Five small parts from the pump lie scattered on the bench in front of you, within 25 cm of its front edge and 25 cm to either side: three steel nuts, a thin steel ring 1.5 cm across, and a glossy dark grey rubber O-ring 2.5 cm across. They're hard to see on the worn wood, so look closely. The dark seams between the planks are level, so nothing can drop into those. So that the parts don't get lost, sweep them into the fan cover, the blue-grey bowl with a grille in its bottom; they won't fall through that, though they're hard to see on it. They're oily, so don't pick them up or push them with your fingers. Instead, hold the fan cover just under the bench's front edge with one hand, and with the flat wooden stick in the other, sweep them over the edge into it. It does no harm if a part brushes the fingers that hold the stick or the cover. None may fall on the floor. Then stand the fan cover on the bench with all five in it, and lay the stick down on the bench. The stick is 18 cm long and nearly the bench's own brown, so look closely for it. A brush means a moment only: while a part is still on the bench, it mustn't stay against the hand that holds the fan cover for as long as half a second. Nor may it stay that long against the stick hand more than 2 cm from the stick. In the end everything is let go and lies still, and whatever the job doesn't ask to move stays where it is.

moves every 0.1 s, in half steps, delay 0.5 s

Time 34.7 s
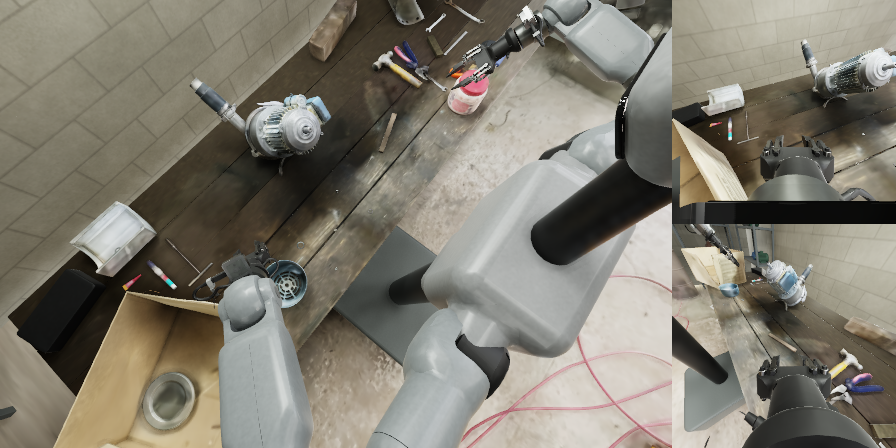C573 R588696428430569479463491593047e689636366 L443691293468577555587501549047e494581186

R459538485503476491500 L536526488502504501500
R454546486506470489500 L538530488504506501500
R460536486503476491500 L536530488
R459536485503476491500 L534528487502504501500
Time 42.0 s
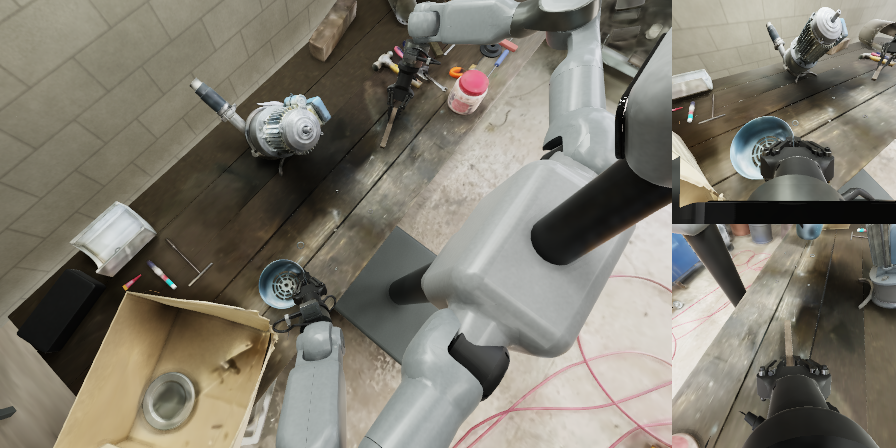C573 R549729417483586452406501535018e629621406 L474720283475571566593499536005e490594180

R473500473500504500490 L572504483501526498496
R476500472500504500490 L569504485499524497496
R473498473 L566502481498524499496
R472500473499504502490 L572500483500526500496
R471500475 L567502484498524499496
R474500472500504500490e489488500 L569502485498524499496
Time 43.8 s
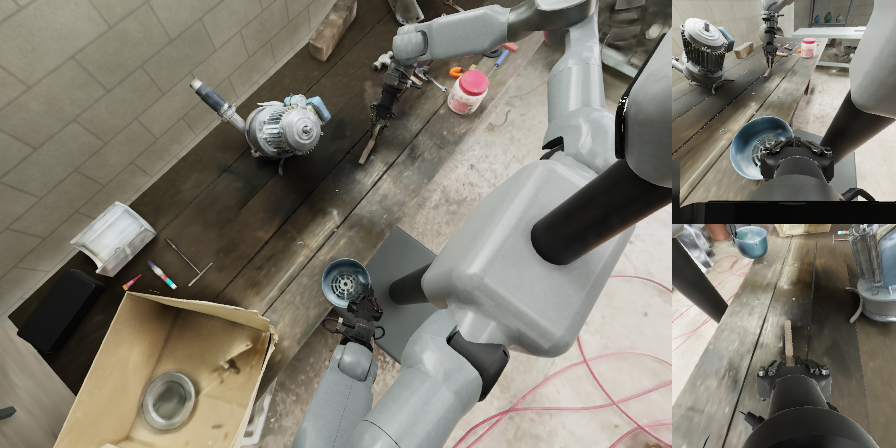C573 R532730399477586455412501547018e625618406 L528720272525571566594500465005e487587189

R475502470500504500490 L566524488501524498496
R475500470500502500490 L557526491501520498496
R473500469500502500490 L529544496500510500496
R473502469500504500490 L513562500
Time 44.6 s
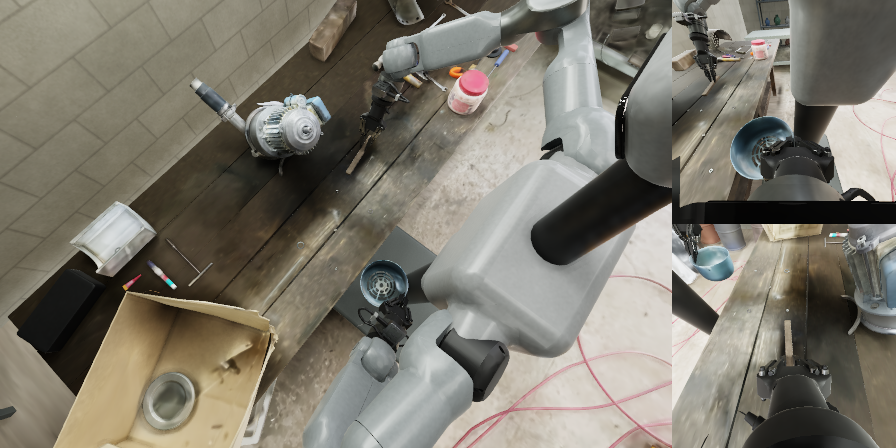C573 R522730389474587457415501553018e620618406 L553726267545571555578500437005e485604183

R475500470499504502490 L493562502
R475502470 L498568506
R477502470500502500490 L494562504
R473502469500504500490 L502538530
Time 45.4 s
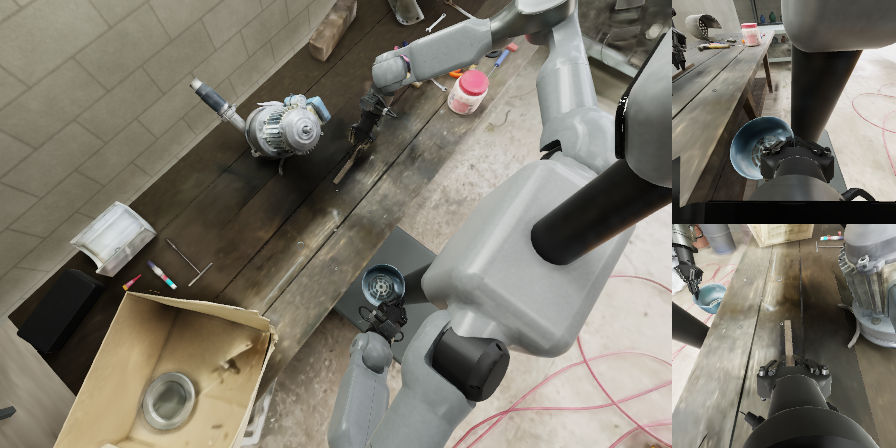C573 R512730378471586459419501558018e614619407 L555752267545571554577499436005e501639165

R477502470 L516496555
R481508476500502500490 L516494555
R481516481e485520499 L520498562
R488514481e489518500 L519494554
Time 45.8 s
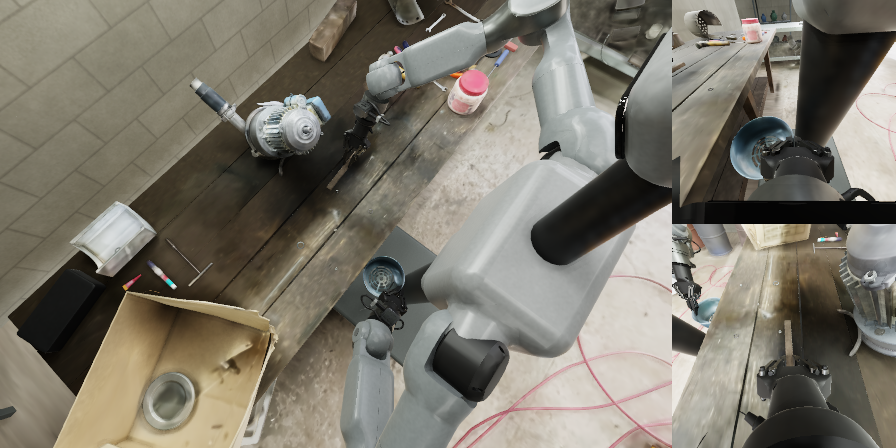C573 R506731373470587460421501562018e609619406 L557756278545571554577499436005e511655164

R493516489 L513498545
R496516499 L512502543
R496514499 L513498545
R496512499 L511498534
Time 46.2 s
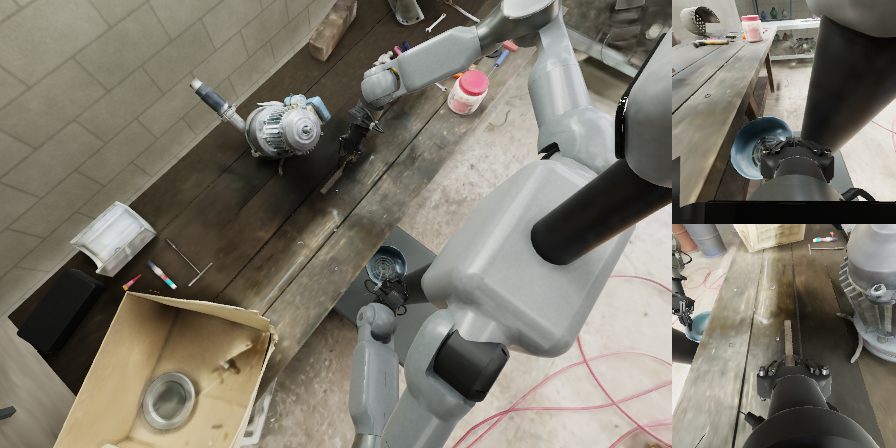C573 R503732369469587461422501563018e607620406 L561755288545571554577499436005e516666167

R498512499 L511500527
R497510501 L509500522
R497508501 L507500517
R498506499 L505500515e516516508
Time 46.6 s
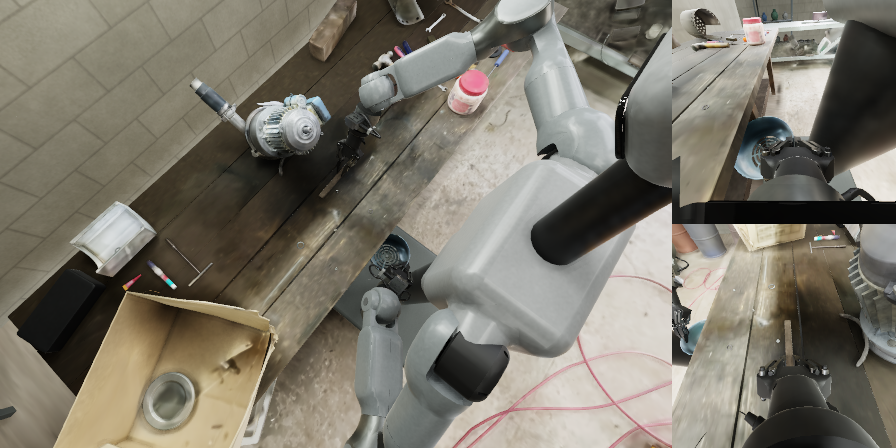C573 R502735367469586460422501563018e605623406 L563755298545571554577500437005e520677172

R500506500 L506500513e516516508
R500506500 L502500513
R498506499 L502500511
R497506501 L504500512
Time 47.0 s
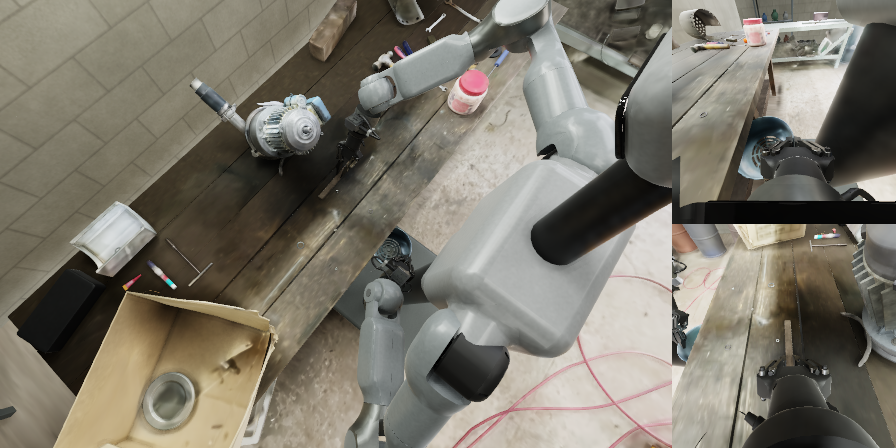C573 R502736367469586460422501563018e605623406 L565755302545571554577500437005e521681175

R499506502 L505500508
R500506500
R500506500
R500506500
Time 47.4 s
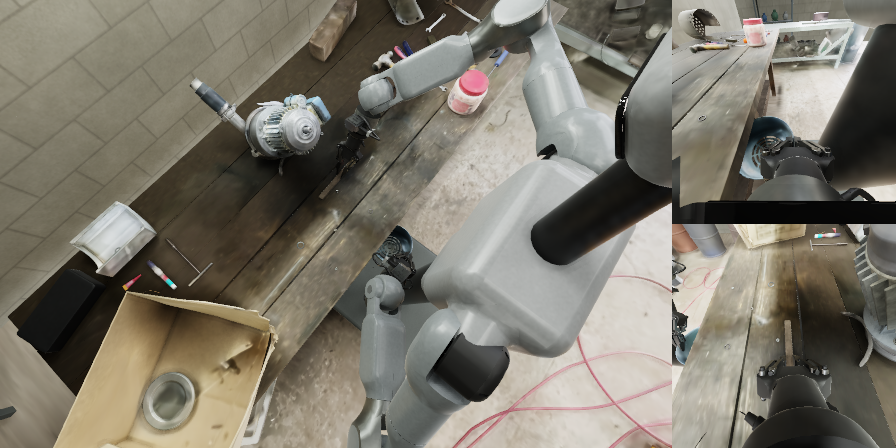C573 R502736367469586460422501563018e604624406 L565755305545571554577500437005e523684177

R500506500
R500506500
R500506500
R500506500
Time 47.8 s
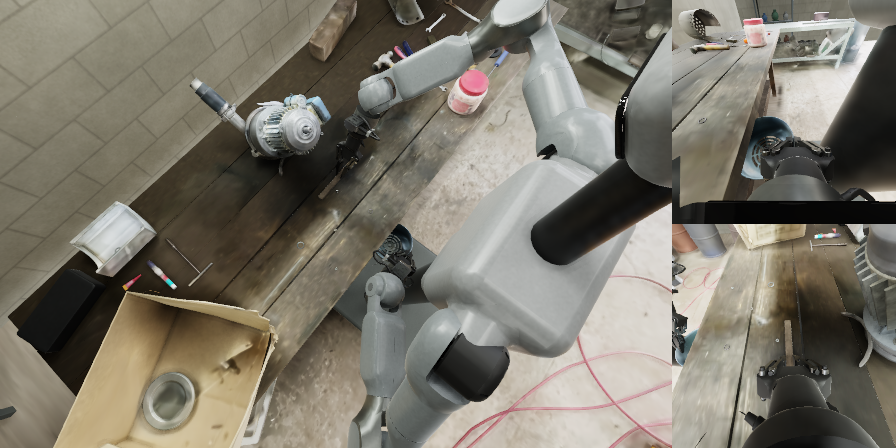C573 R502736367469586460422501563018e605624406 L566755305545571554577500437005e523685178

R500506500
R505502498
R508498495
R523498483
R532500475
R547500464
R555500458
R559500453
R559498453 Le514502497
R539500469 Le516502497
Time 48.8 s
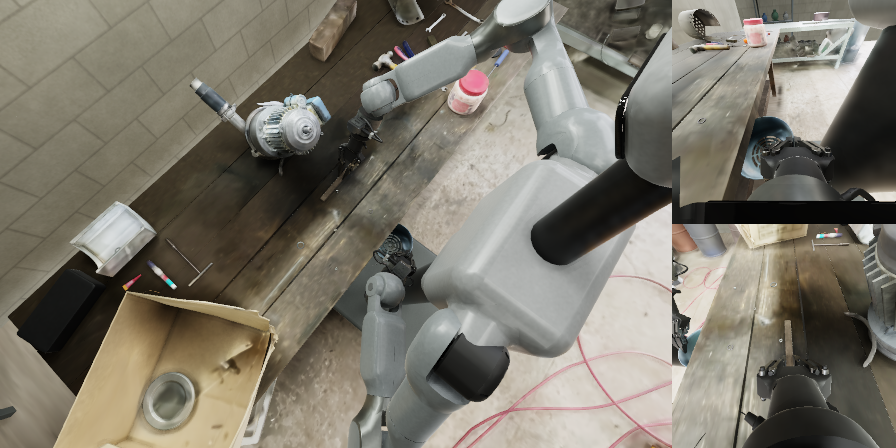C573 R507736363469587460422501563018e609623406 L566755305545571554577500437005e523685178

R538500471
R546500466
R539500469
R538500471
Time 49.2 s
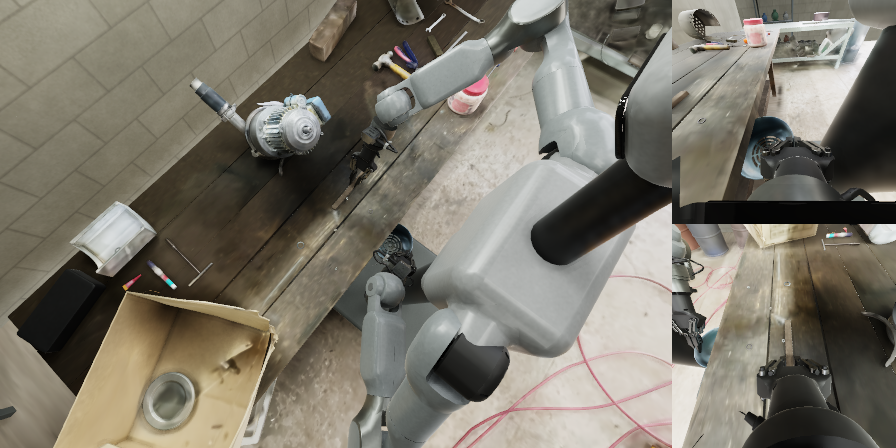C573 R517736355469587461422501563018e615623407 L566755305545571554577500436005e524685178

R546500466
R537500469
R537500469
R547500464 Le516502497
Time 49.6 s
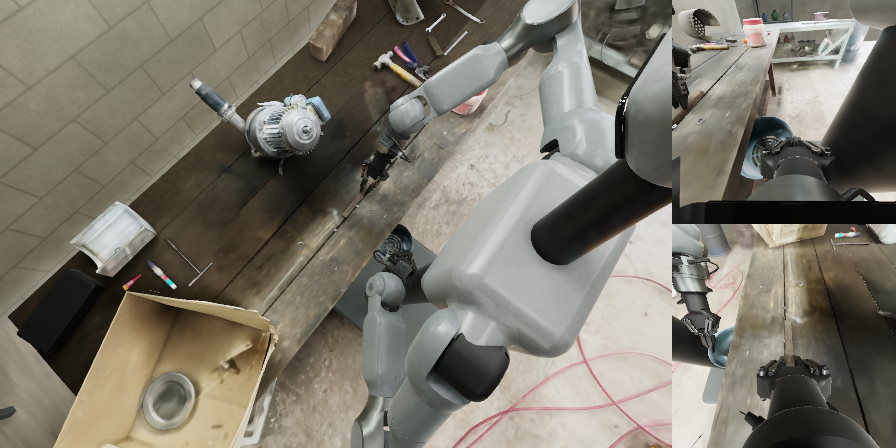C573 R525736349470586460422502563018e622624407 L566755305545571554577500436005e525686178

R539500467 Le516502497
R539500467e518490496
R547502464e525490496
R539500467
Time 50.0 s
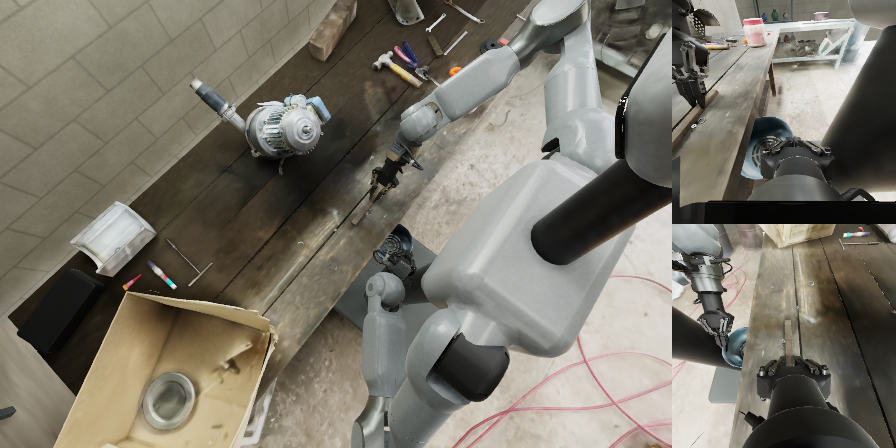C573 R533736342469587461422501563018e628624406 L566755305545571554577500436005e526686178

R536500470
R544500465
R552500455
R546500461 Le516502497
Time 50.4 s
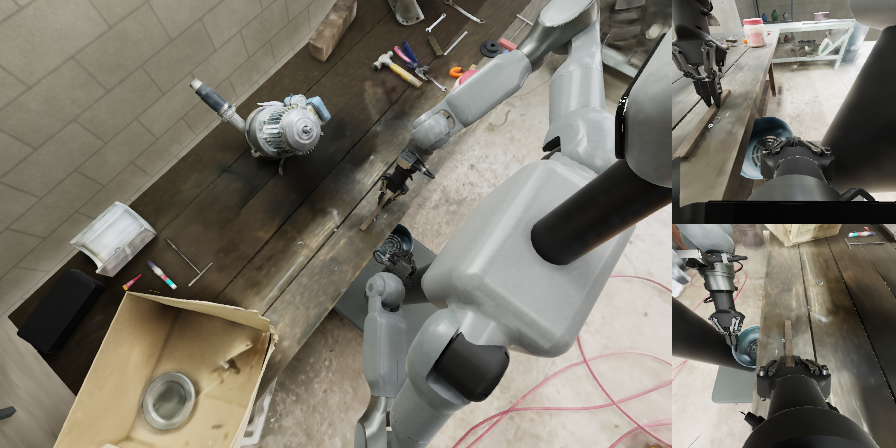C573 R541736336469587461422501563018e632624405 L566755305545571554577500436005e527686178

R535500472e514492497 Le518502498
R530500475e510490497
R510484491
R495470502
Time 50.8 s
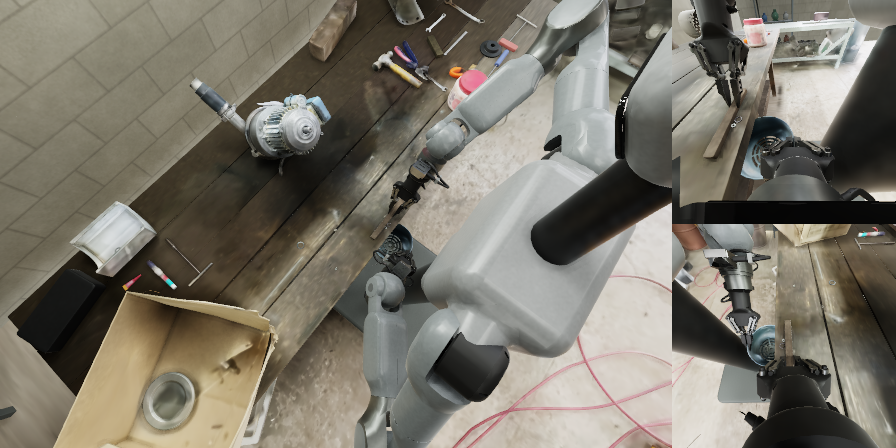C573 R550736328469587461422501563018e637624404 L566755305545571554577500436005e528686178

R459472513
R434480517
R432488518e424470515
R431494515e417468513 L493500489e512494490
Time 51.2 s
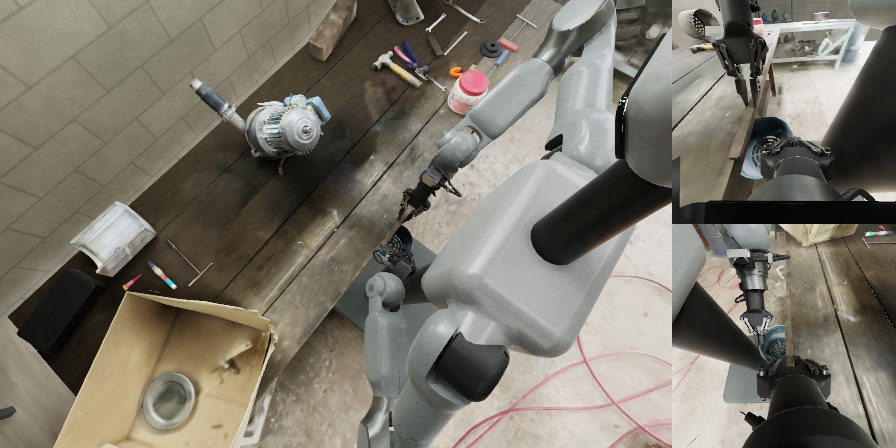C573 R555736325470587460422502563018e638623404 L566755305545571554577500437005e529687177

R426500516 L486500480e507484481
R424500515 L480500478
R426500512 L474498472
R426500510e422480498 L469498463
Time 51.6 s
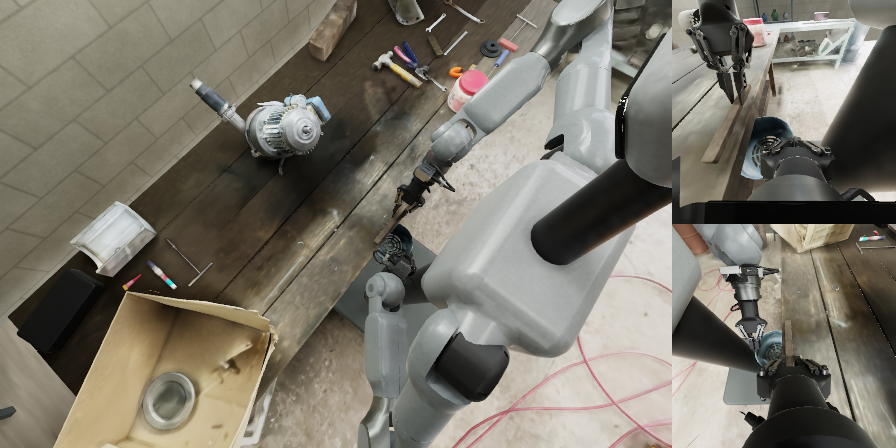C573 R545731327469586460423502564018e632621405 L566755305545571554577500436005e529686177

R426500512e422478493 L466500460
R425502513 L466502460
R423500513 L466500460
R428500510 L467502461
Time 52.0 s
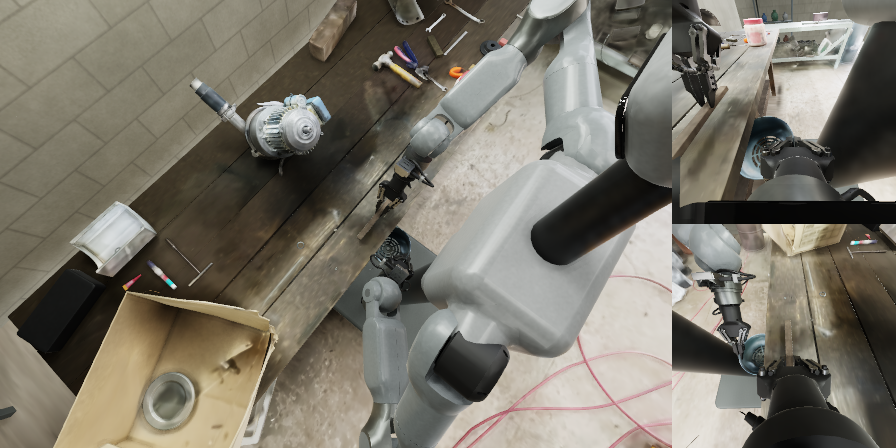C573 R531731330469587460423501563018e617617406 L563755301546570554577499436005e529682173

R456500505 L478502477
R465508502e459486490 L483502481
R463512502e455488488 L483500481
R461512509 L481502481
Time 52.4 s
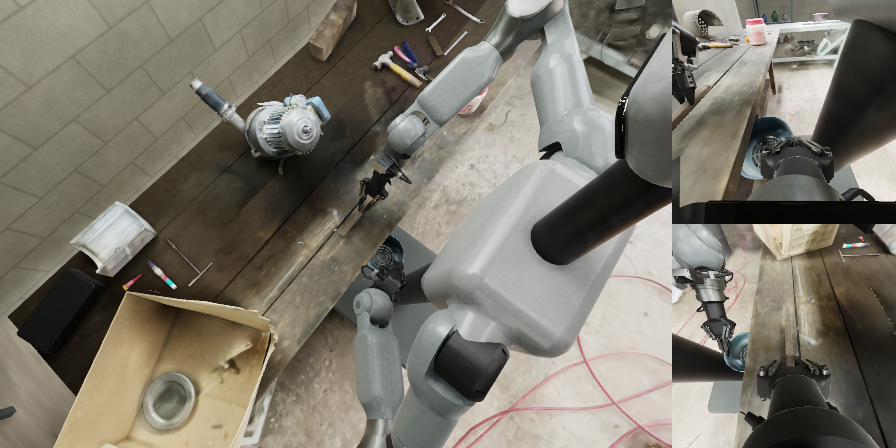C573 R516731333469587460423501563018e604615405 L556755293546570555577500436005e525674168

R468508506 L485502484
R476508502 L488502487
R483506500 L493502491
R492508497 L495502496e487490500
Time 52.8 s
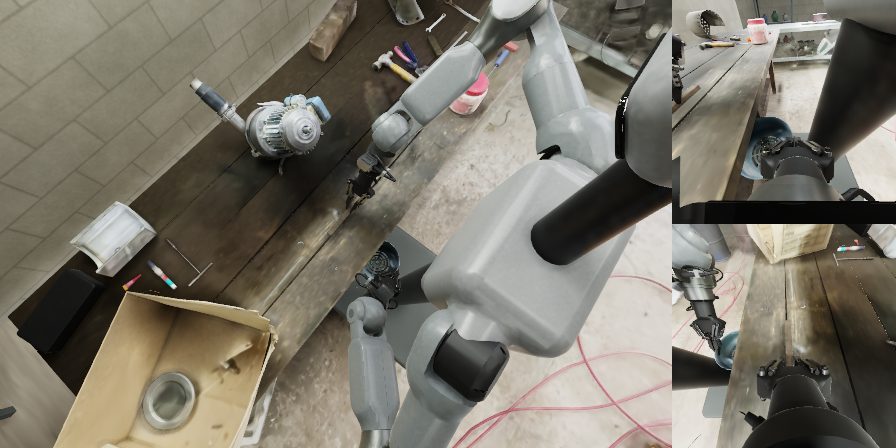C573 R508732334469586460423501563018e596614404 L552755288545570554577500436005e523669165

R497512497e487496495 Le489492500
R499514497e487496495
R497514501
R496512501
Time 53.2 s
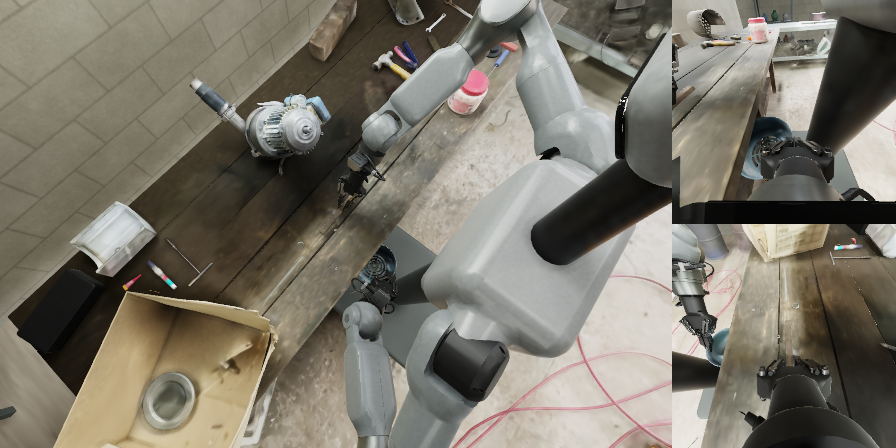C573 R503733335469587461422501563018e591614402 L550755286545571554577500436005e521665164

R498514499
R500510500
R500506500
R500506500
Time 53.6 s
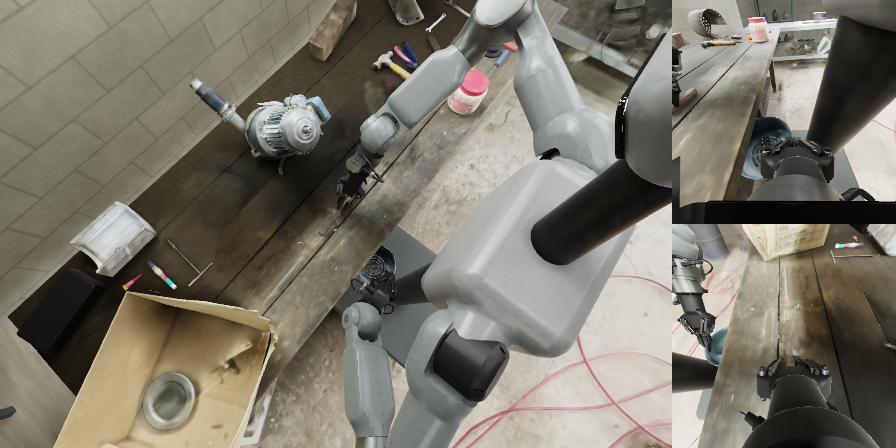C573 R503736335469587460422501563018e589614402 L550755285545571554577500436005e520665164

R500506500
R502506501
R501506503
R501506503
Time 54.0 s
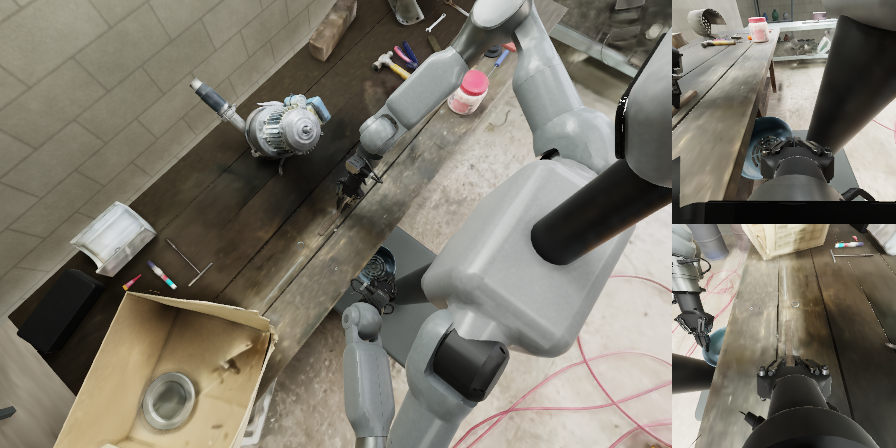C573 R502736334469586460422501563018e589615402 L550755285545571554577500436005e520665164

R502506501
R502506501
R505502498
R510500495
R526500482
R538500471
R551500459
R557500455
R541500468
R541502468
R548502462
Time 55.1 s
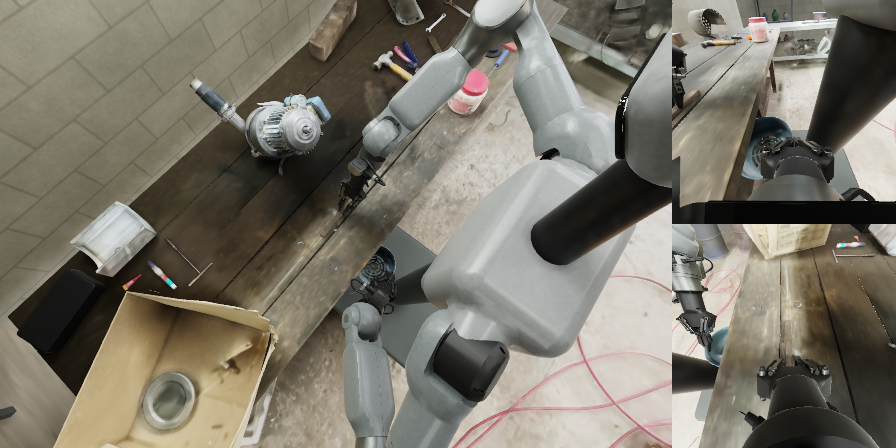C573 R507736330469587461422500563018e590615402 L550755285545571554577500436005e520665164

R544502465e502494501
R543500464e498492499
R548500462
R543500464
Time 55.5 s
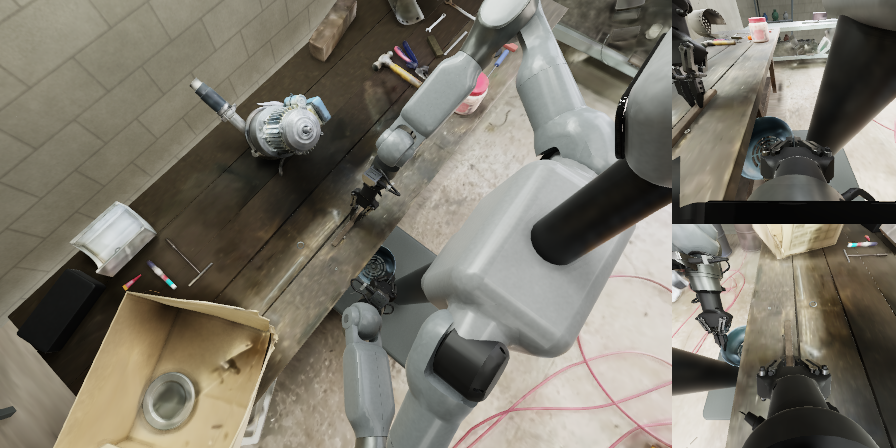C573 R514736325468587461422500563018e593615403 L550755285545571554577500436005e520665164

R544502465
R550502463
R542502466e491496497
R534500472e487492495
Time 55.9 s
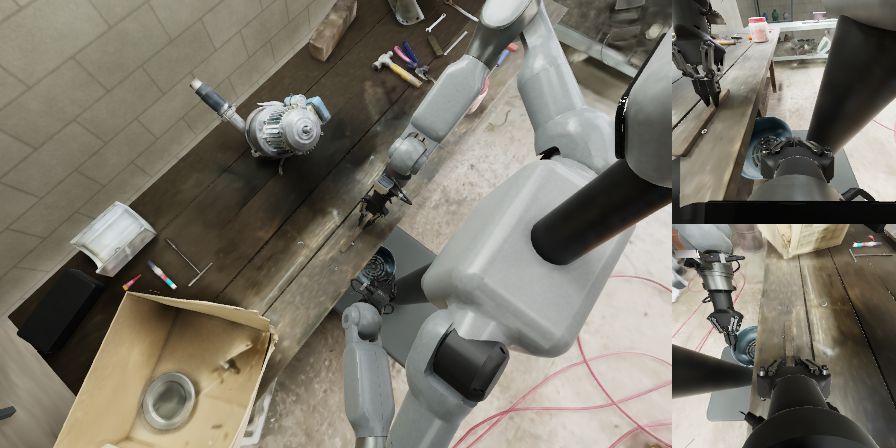C573 R523736317468587461422500563018e594615403 L550755285545571554577500436005e520665164

R533500474
R539500467
R536502470
R515486488
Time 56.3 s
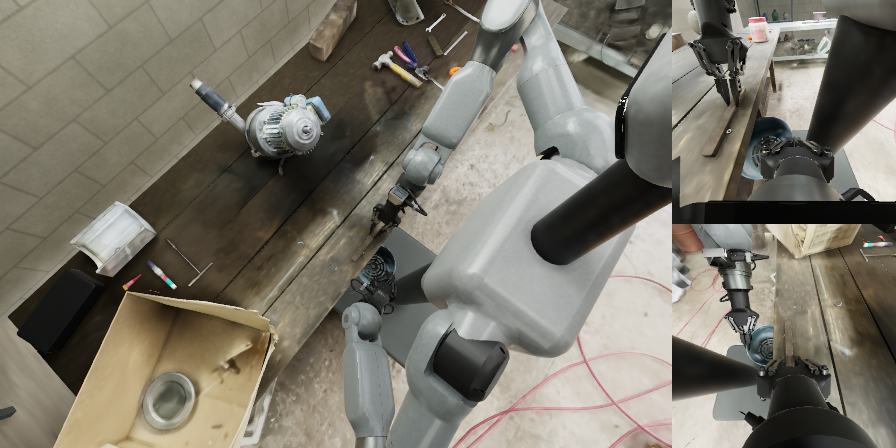C573 R532736310469586461423501563018e594617403 L550755285545571554577500436005e520665164

R496470501e499460496
R457470514e485456488
R434482517
R420490520
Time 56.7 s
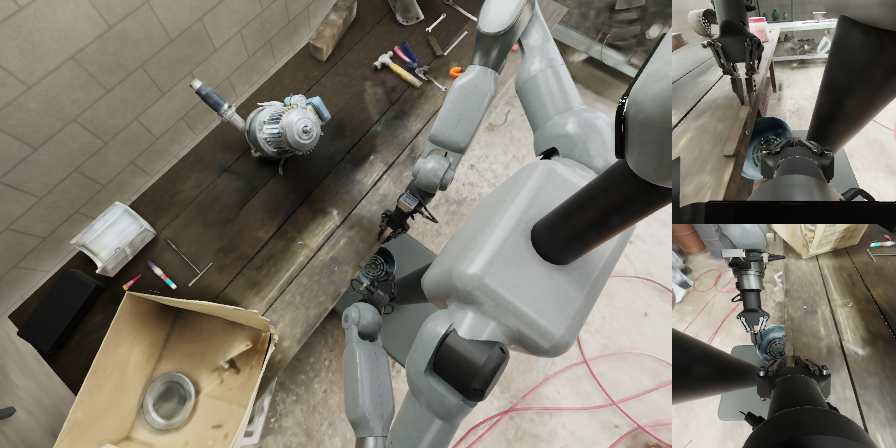C573 R537736306469586461423500563018e592616403 L550755285545571554577500436005e520665164

R421494518 L493500491
R423498519 L485500482
R423498519 L479502475
R447498513e467482484 L486500484
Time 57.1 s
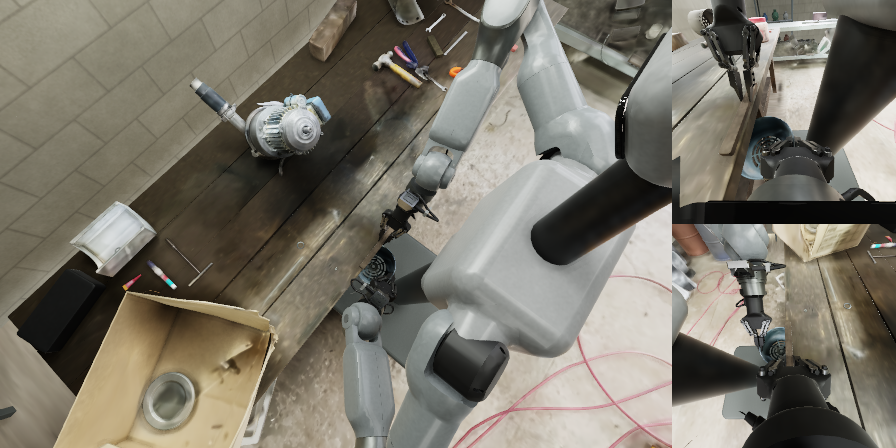C573 R533732307470587460422502563018e590612402 L550755285545571554577500436005e519664164

R447500513e466484481 L479502475
R438502514 L472500465
R421500518 L461504454
R445498510 L477502470
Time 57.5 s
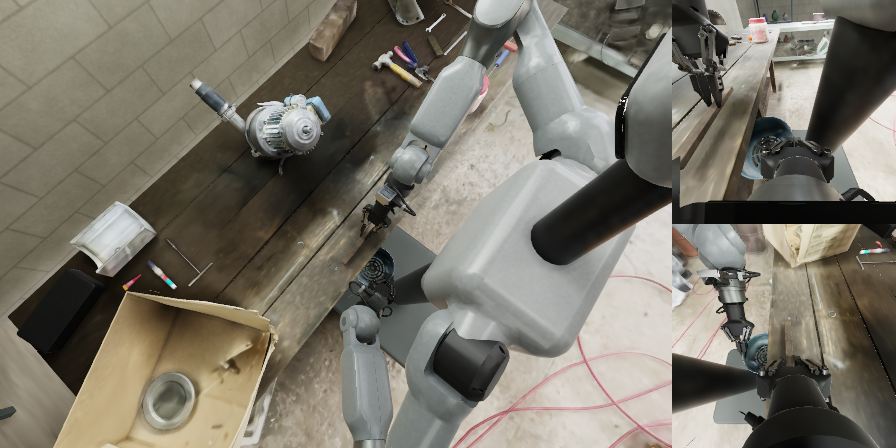C573 R518731311470587460422502563018e584610399 L548755283545570555577500436005e518661163

R448500509 L475504470
R439500510 L472500465
R422500515 L461504456
R448500509 L477504470
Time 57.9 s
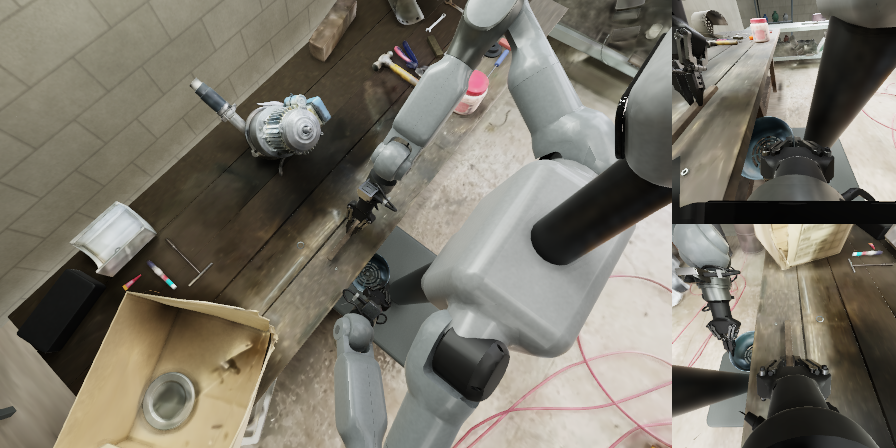C573 R506731314470587460422501563018e578608396 L543754276545570555577500436005e514653162

R448500509 L480504474
R439500510 L480500474e463456514
R422500515 L473504469
R448500509 L485504477
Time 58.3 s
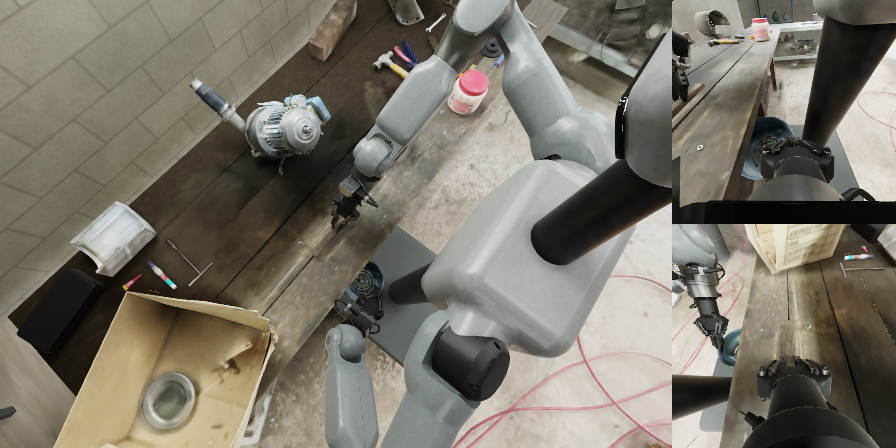C573 R493731317469587461422501563018e572608393 L536755269545570555577500436005e507643162

R455506507 L496504488
R457510506
R455510507
R463508504
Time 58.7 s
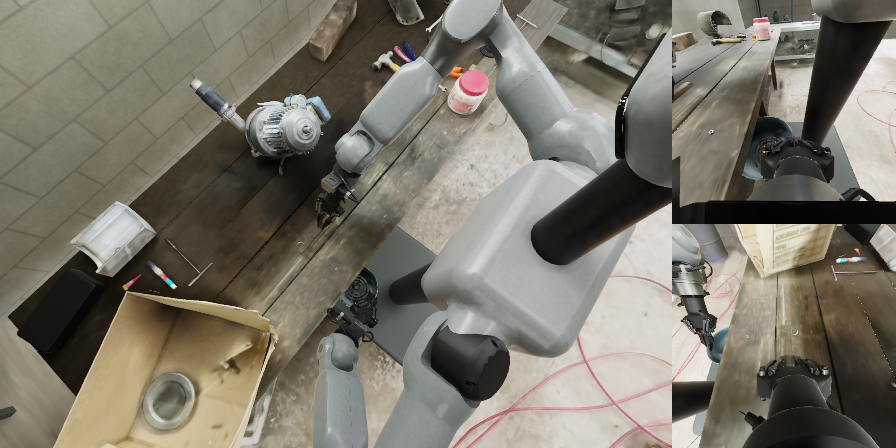C573 R483731319470587460422502563018e567609390 L532755265545570555577500437005e502637164

R470506502e489522496
R481504500e496520501
R490510498
R496514501
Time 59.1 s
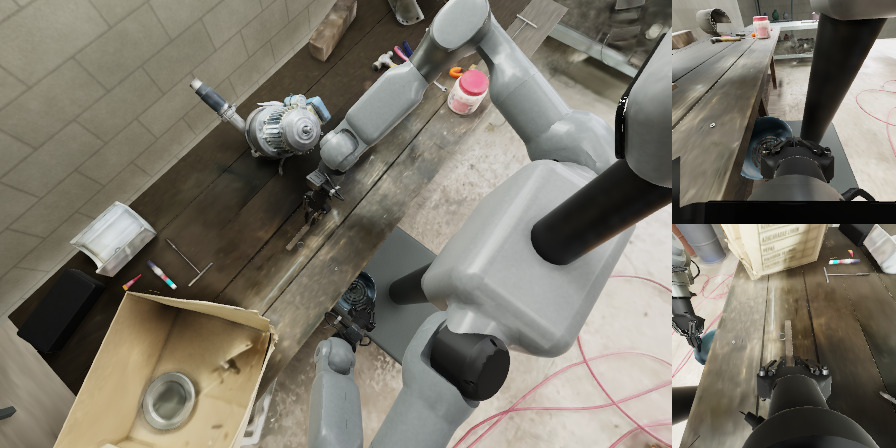C573 R475732321469587461423501563018e563612387 L532755263545571554577500436005e500634165

R498514499
R501514498
R498514499
R498514499e502522505
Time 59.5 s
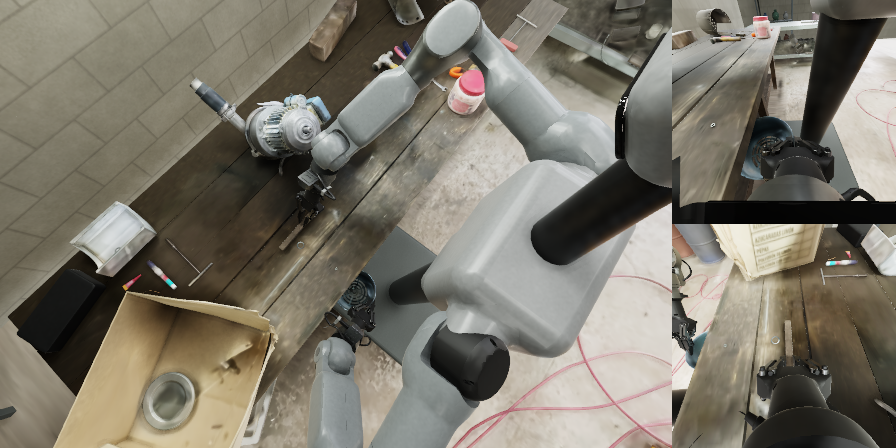C573 R471733322469587461422501563018e561615386 L532755263545571554577500437005e500634165

R498512499e504520506
R499506497
R502506501
R502506501
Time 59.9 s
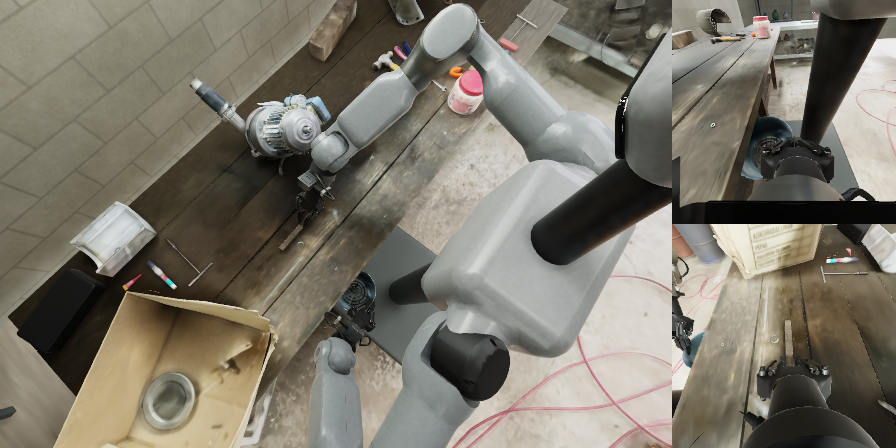C573 R471736322469587460422501563018e560617386 L532755263545571554577500437005e500634165

R502506501
R502506501
R502506501
R502506501
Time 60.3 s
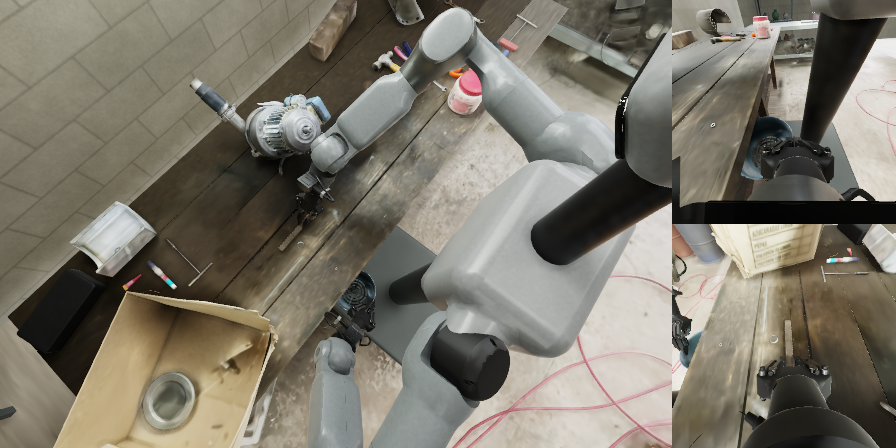C573 R470736321469586460422501563018e561619387 L532755263545571554577500437005e500634165

R504506501
R507504498
R510502495
R519502488
R526502480
R532502477
R532500477
R530500477
R530502477
R530502477
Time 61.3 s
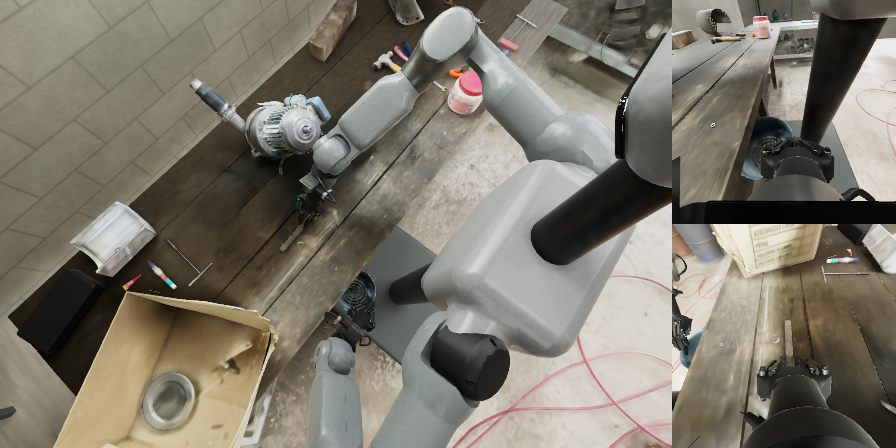C573 R472736320468586461423500563018e562618387 L532755263545571554577500437005e500634165

R529500479
R530500477
R530502477
R529502479
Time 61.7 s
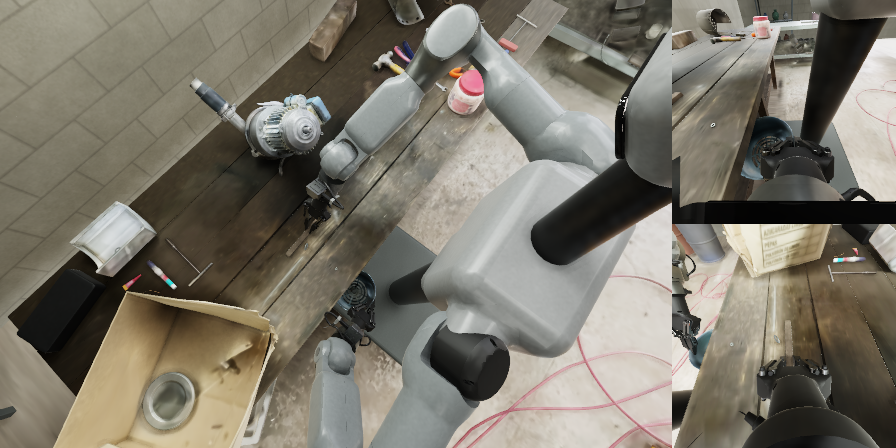C573 R477736316469586461422500563018e563618388 L532755263545571554577500437005e500634165

R529500479
R530500477
R528502476
R527502478e497488497
